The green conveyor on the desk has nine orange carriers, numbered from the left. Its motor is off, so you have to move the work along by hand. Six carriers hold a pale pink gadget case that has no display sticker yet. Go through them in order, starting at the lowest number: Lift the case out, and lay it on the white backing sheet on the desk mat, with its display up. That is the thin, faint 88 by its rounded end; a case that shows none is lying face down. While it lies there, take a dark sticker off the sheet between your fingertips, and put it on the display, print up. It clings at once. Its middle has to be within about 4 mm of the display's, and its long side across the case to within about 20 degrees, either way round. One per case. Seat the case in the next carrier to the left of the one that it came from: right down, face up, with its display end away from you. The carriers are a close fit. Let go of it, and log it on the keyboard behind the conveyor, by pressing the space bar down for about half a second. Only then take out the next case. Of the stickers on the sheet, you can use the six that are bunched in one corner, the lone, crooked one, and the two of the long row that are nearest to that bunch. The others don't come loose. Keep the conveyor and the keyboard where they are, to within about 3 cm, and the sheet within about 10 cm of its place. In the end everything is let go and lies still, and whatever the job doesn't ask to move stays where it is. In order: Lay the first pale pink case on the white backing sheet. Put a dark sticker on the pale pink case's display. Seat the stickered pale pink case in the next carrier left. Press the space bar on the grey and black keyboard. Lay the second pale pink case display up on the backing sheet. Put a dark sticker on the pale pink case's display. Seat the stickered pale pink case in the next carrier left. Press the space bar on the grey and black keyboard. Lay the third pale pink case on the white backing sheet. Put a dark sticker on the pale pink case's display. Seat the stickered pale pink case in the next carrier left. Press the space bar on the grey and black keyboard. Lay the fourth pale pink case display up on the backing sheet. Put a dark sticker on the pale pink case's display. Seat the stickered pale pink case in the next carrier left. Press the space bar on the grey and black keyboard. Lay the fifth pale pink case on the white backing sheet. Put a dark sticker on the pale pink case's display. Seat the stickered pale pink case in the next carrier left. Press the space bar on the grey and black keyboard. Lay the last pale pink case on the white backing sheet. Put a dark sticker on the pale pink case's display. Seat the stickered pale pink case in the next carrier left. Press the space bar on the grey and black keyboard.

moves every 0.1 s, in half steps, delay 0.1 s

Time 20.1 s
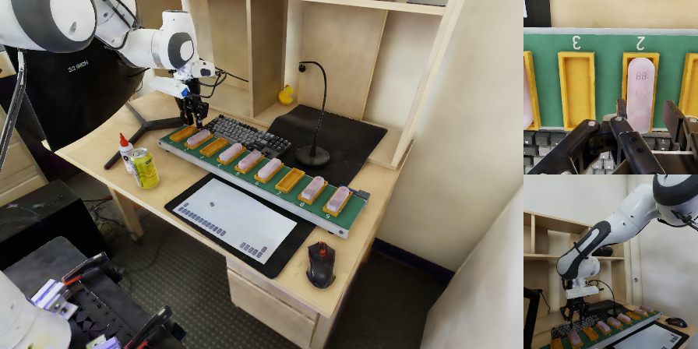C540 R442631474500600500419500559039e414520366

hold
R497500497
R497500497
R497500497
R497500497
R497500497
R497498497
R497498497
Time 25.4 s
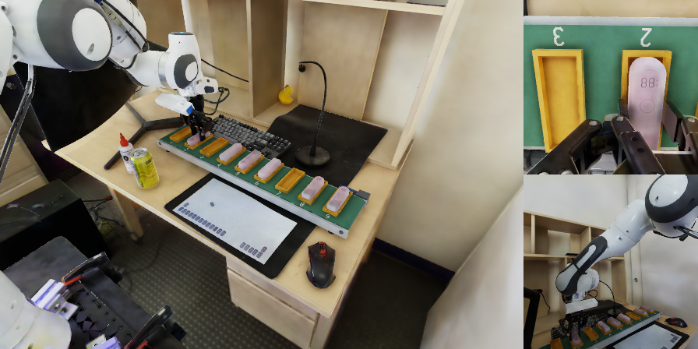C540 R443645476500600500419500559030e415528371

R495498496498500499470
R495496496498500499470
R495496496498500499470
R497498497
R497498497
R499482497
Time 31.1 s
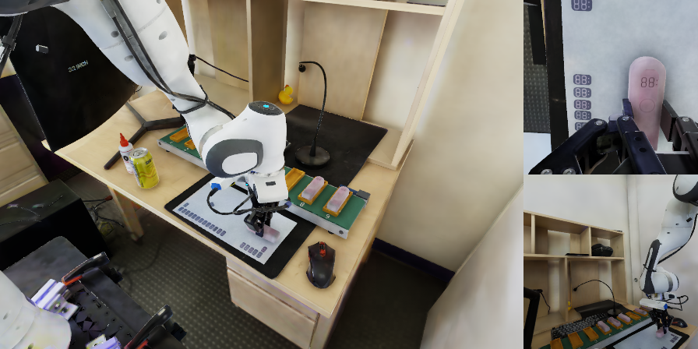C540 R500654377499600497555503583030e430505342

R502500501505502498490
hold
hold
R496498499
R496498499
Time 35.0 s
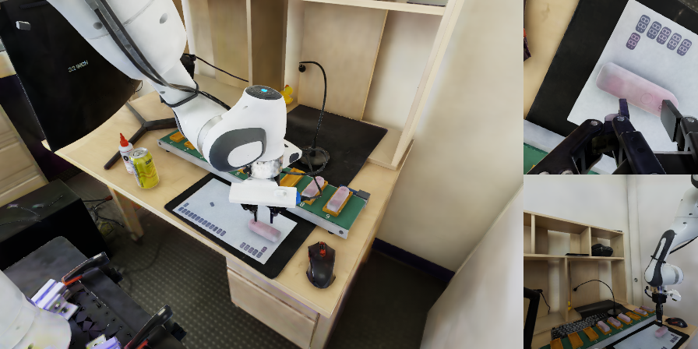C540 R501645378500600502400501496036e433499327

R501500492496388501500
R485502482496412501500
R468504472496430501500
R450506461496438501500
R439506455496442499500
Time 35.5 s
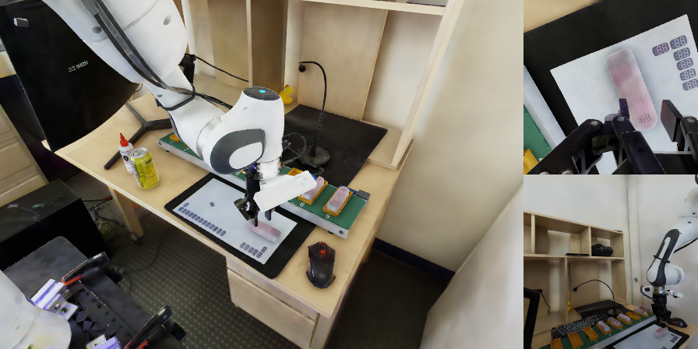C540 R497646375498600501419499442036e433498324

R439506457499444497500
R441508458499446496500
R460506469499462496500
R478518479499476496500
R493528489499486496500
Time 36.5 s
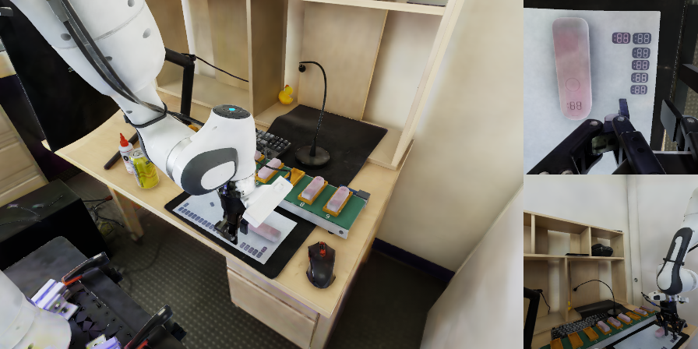C540 R485652368498600499442499418036e432496322

R513534507
R512526508
R514520509
R516516508
R516514508
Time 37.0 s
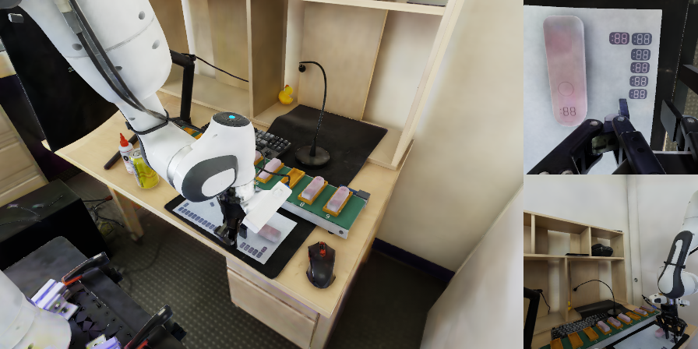C540 R484654367498600500443499418036e434498323

R516514508
R514514509
R510514508
R509514505
R506512502
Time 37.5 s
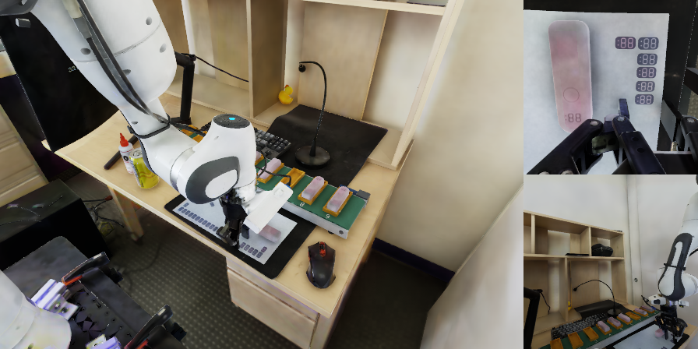C540 R486656368500600499442499419036e435499324

R502510501
R500504500
hold
hold
hold
R498502499500500500463
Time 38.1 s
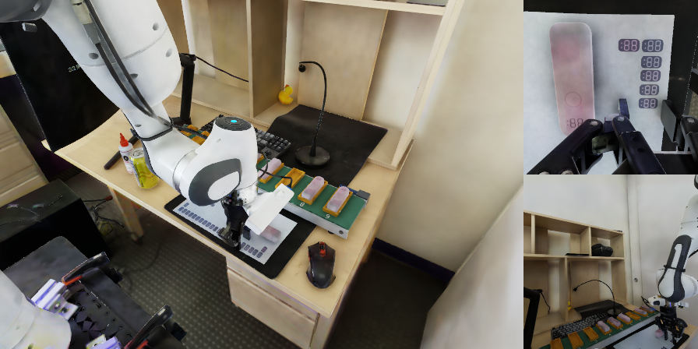C540 R486657368500600499442499419036e436500324

R498502499500500500463
R499502497499500502466
R495504496499500502476
R495504496499500502484
R495504496499500502484
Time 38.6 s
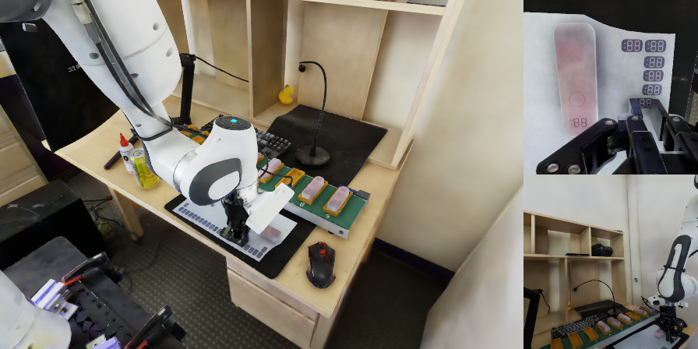C540 R487657369500600500442500419016e436499324

R495504496499500502484
R495504496
R495504496
R495504496
R495504496
R494486494
R492466493
R494442494
R495418496
R503414510
R509420522
R515442537
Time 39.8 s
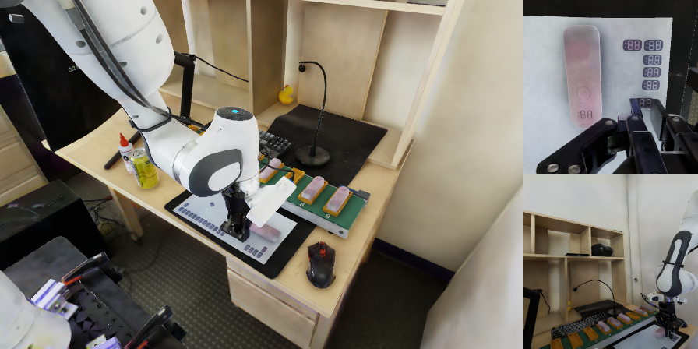C540 R488650370501600499441500419016e433497323

R516460544
R518474545
R515482541
R511488540
R509490535
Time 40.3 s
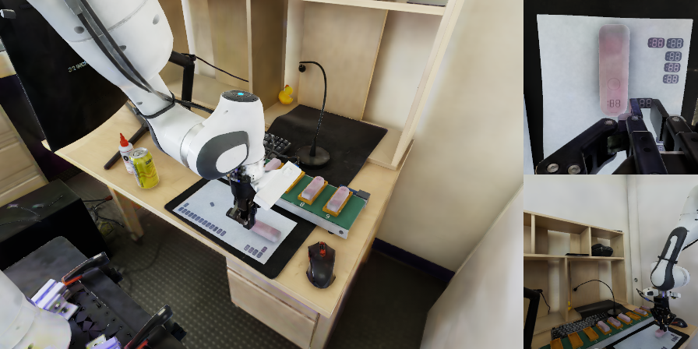C540 R492647376501600499443500418016e432497323

R508490532
R507490528
R505490527
R506492525
R505494523
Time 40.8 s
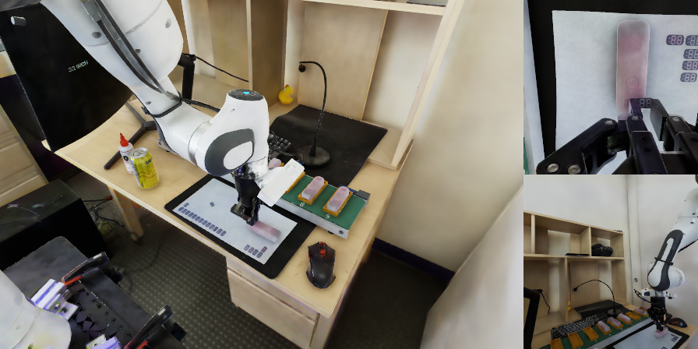C540 R493649380501600500443500418016e434499325

R504490518
R502488513
R501484509
R499482508
R500482506
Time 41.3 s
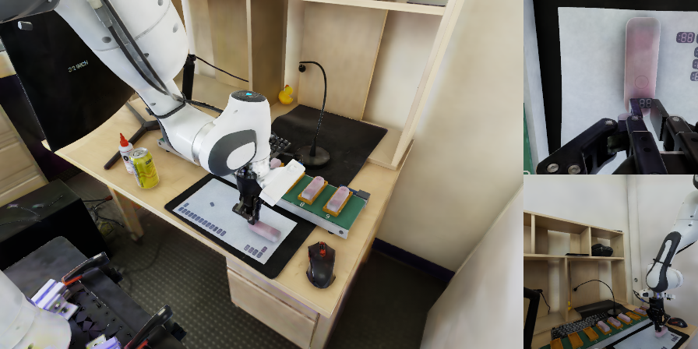C540 R494650381500600500442500418016e436500326

R500482506
R500482506
R498484506
R495488502
R494490500
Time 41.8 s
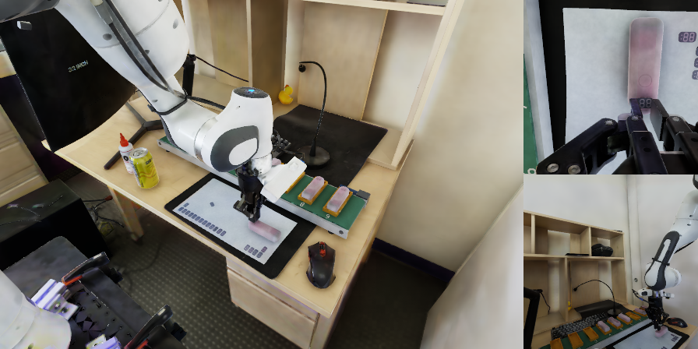C540 R494648382500600499442499419016e435500326

R494494498
R495496496
R495500496
R495502496
R495502496
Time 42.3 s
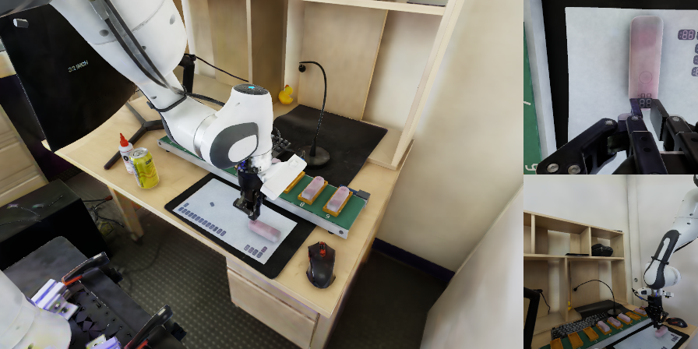C540 R494647383500600499441499419016e435499326

R497502497
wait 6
R503504499
R503510499
R503514499
R504518499
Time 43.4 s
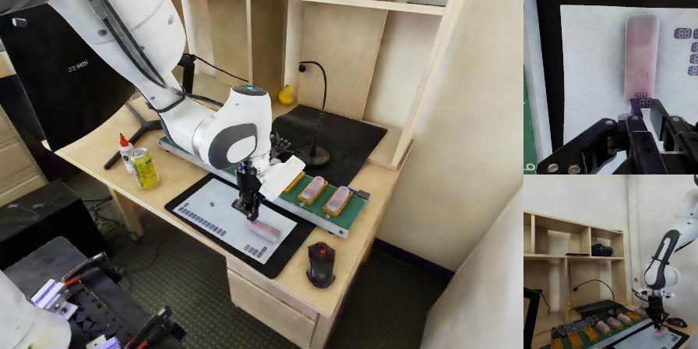C540 R493648382499600499442498419016e434499326

R506516502
R508514503
R508514503
R508514503
R508514503
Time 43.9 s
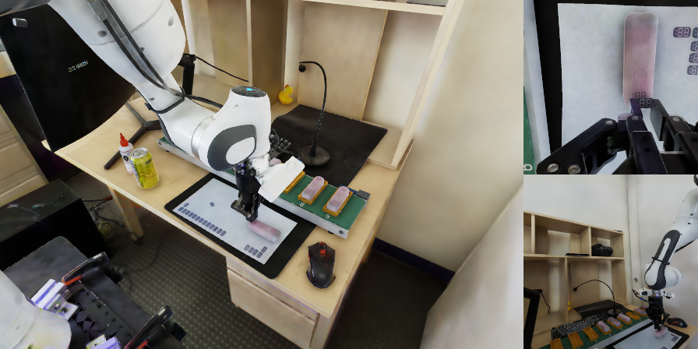C540 R493648382499600499442499419016e435499326

R506510500
R506506500
R506502500
R506498502
R506498502
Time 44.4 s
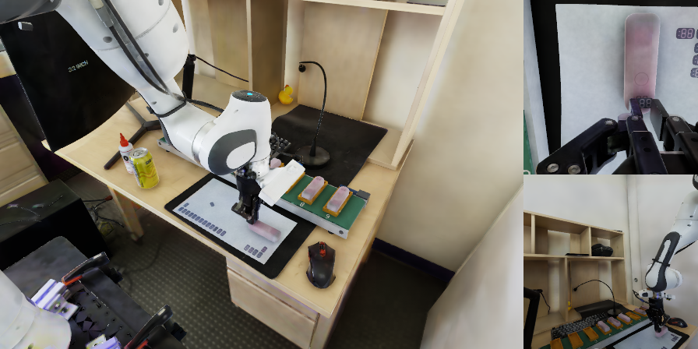C540 R493650382499600500441499419016e436500326

R506498502
R504498501
R502502501
R500506500
R500510500
R500512500
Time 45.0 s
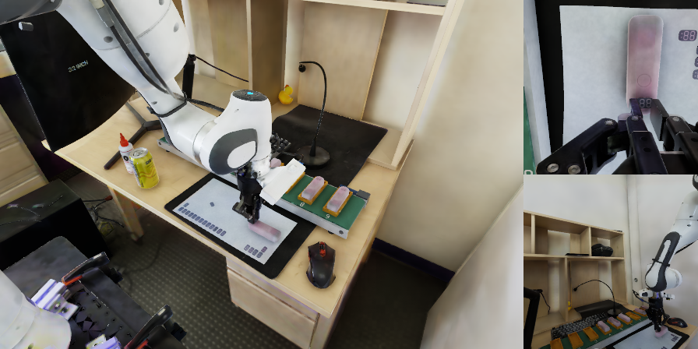C540 R494650382500600500442499418016e436500326

R499510502
R499506502
R501504503
hold
hold
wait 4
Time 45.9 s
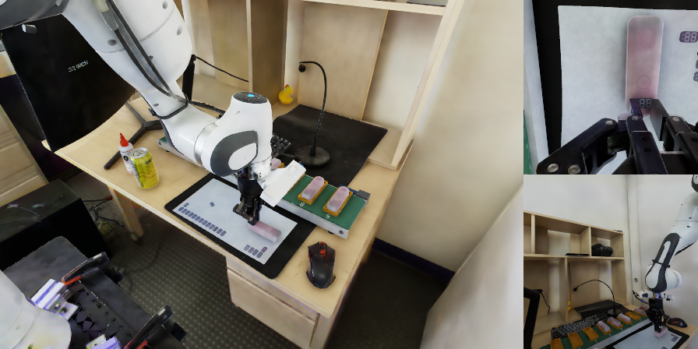C540 R494651382500600499442499418016e437501327

hold
hold
R497498501502500501530
R497496501502500501530
R497492501502500501530
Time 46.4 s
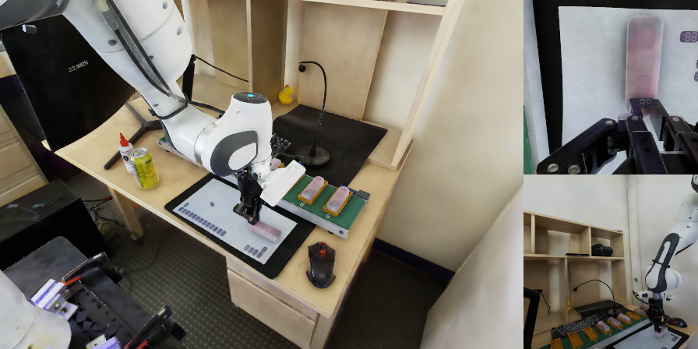C540 R494651382500600500442499419025e437501327

R498488499502500501521
R514486490500498500512
R528486480
R529486478
R530490475
